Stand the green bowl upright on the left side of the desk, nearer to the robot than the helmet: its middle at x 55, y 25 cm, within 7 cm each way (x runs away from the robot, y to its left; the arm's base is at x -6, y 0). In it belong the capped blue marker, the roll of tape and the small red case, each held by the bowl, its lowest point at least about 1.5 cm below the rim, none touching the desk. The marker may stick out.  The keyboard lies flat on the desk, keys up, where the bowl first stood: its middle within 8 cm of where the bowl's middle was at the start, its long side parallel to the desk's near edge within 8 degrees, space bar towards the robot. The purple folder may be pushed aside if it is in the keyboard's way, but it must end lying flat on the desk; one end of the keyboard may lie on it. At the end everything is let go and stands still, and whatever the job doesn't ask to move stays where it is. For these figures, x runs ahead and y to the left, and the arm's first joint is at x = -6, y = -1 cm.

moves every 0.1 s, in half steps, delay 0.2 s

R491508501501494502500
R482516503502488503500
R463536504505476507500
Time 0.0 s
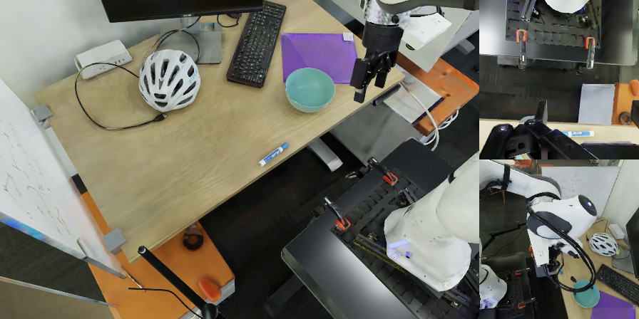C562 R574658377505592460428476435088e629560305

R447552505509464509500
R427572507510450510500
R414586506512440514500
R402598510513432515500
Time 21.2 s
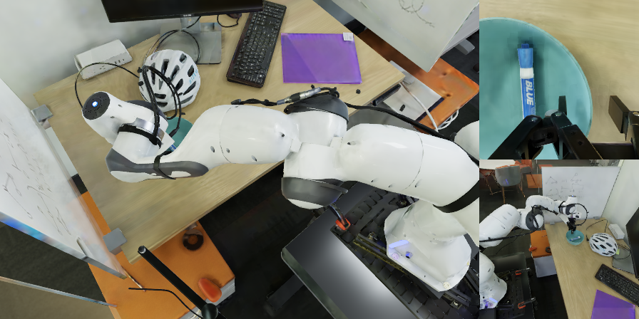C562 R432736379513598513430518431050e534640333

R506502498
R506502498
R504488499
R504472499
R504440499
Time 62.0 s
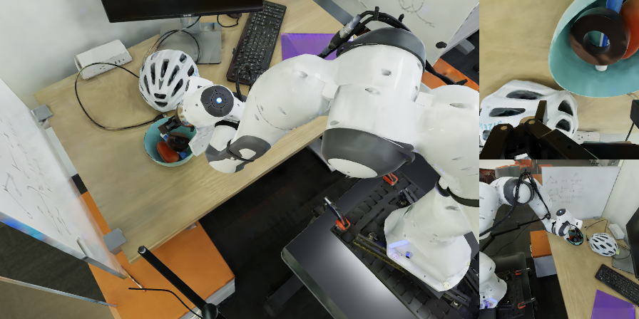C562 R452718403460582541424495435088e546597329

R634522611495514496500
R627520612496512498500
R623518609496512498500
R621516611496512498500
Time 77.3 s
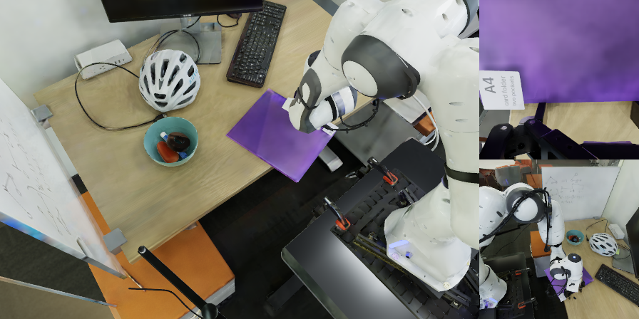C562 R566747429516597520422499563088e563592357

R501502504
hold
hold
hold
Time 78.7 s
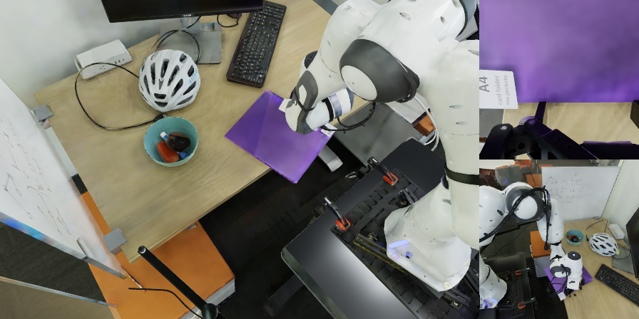C562 R562747429515597521420499561088e561592354

R437508449
R436508447499504498500
R439508447
R441508451
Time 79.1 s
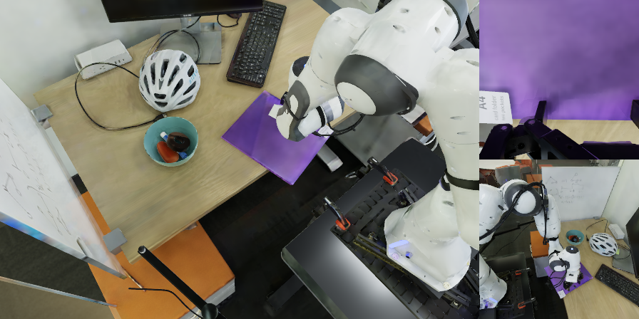C562 R554746424514597521419499559088e558592349

R444508454
R445508456500506497500
R443508457
R452508463
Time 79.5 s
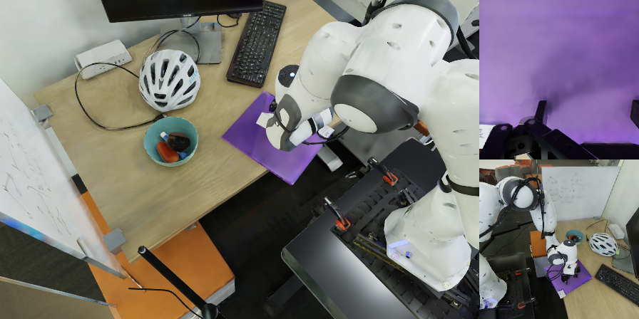C562 R543746416514597521419499558088e554592342

R461508469
R479508480
R493508490500506497500
R499508496500506497500
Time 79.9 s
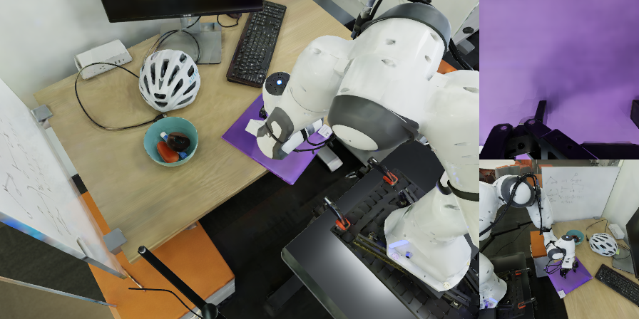C562 R535746410514597521418499558088e551593336

R503508498500506497500
R503508498500506497500
R503508498500506497500
R502508496
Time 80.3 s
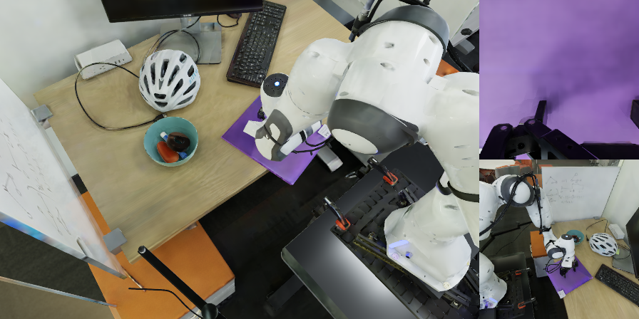C562 R534746410514597522418499558088e550593335

R502508496
R502508496
R501508494
R501508494
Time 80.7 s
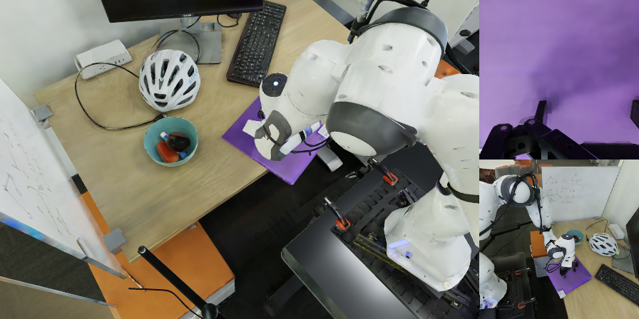C562 R535747410515596522420499560088e550593335

R501508494
R501494494
R501480494
R521470512
R541460530
R575460555498502501500
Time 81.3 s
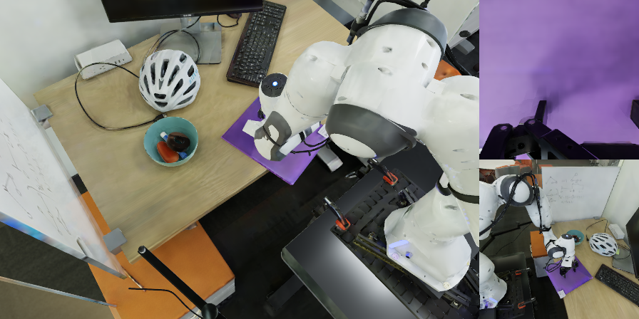C562 R535746410516596522420500560088e550593334

R601462571
R617464580495500503500
R621464586493498505500
R599480572496496505500
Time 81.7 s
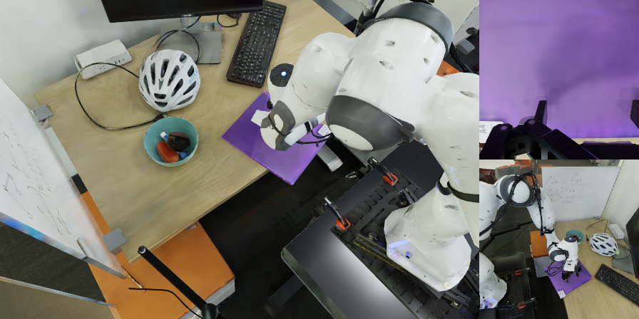C562 R543744417518596523422500563088e551593336

R573496556497494507500
R532514529499492508500
R504526512499490508500
R489526505499490506500
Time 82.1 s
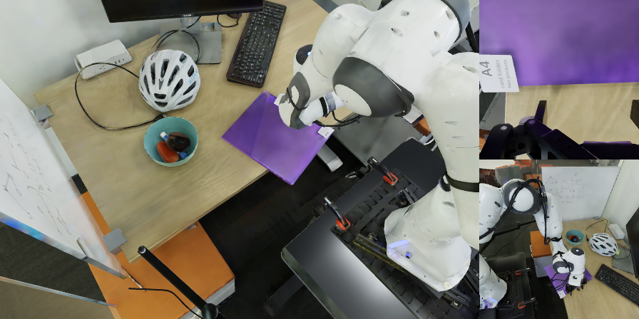C562 R563743430520596520425502566088e557592349

R486524505501490504500
R489514508502490503500
R492506510502492503500
R495498511502492503500
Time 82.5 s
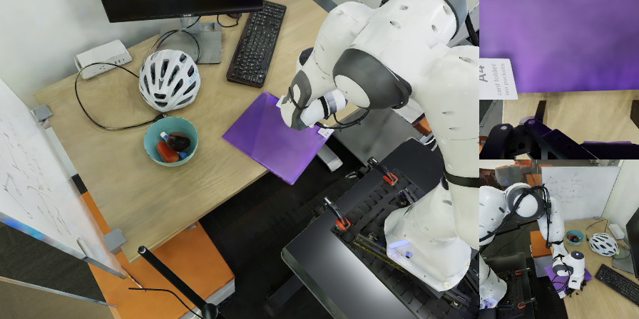C562 R563747430518596519424502565088e559594353

R500500500500500500500
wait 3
R500498500
R500494500
R500494500
R500494500
R500494500
R500494500
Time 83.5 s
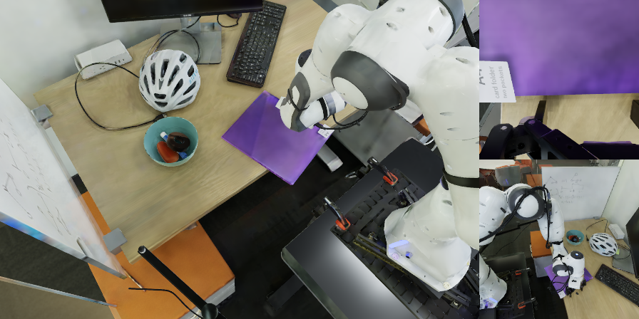C562 R563748430519596519424502565088e558595353

R500494500
R498494501
R497496500
R497496500
R497496500
R499496498
R499496498
R499496498
R499496498
R499496498
hold
hold
hold
hold
R502500496
R503500498
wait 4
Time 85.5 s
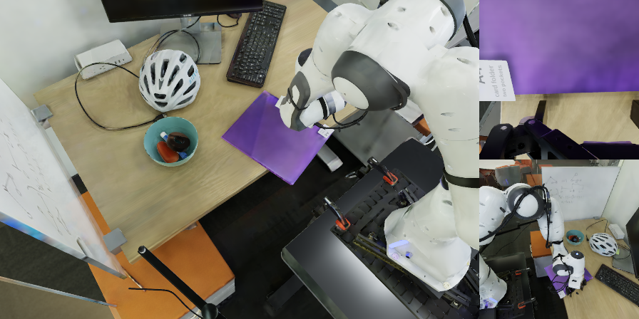C562 R562747430519596519424502565088e558594353

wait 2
R496502498501496502500
R491504494501492502500
R484504487502492503500
R475504486502492503500
R470504482502494503500
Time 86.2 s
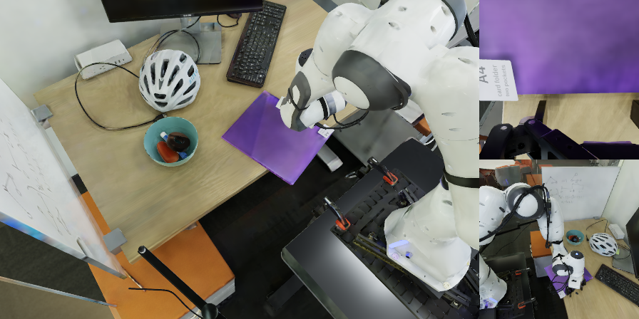C562 R562747430518596519423502564088e558594353

R467502481502494503500
R463500479
R462500478
R460502474
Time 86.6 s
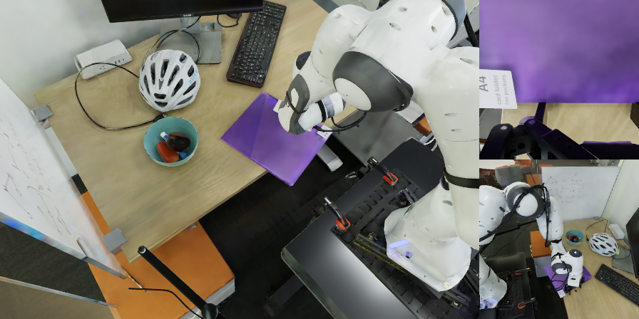C562 R559748427517597519421502562088e558594352

R459502473
R458502471
R457502469
R458502471
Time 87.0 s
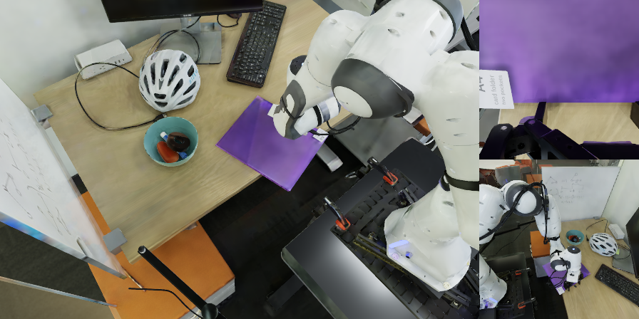C562 R553747423516597519420501559088e556593348

R459502470503504500500
R461502471
R462504473
R462504473502504499500
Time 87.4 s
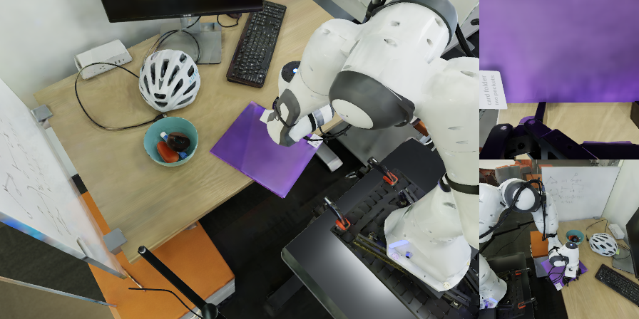C562 R547747419515597520419500559088e554593345

R460504474
R458504475
R457504477
R456504479
